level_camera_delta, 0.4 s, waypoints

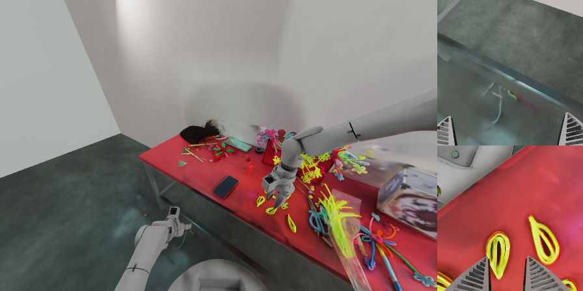R 281 590 391, 0 100 1, -40 -1 92, 39. L -206 840 397, -1 87 50, 100 2 -1, 119. Base. Camera 645, 2 55 83, 100 -3 0

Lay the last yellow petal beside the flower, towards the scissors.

R474514540499463500501 B500500500
